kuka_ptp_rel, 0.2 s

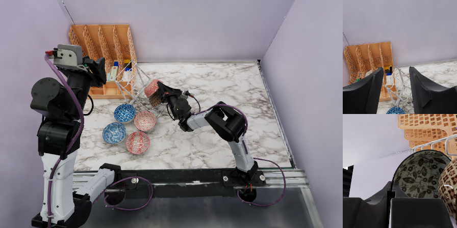R joints 48 125 64 72 27 106, 428 88 197, 93 33 15, 1 39 -92, 5. L joints -12 52 92 -29 -3 1, 253 264 538, 97 -15 18, -15 -99 -2, 44. Camera -172 45 941, 50 -1 -87, -2 -100 0

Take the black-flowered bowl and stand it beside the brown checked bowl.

R: PTP_REL {A1 -0.03, A2 1.86, A3 -0.71, A4 2.95, A5 -0.09, A6 -0.01}
R: GRIP(0.0)
L: GRIP(44.5)
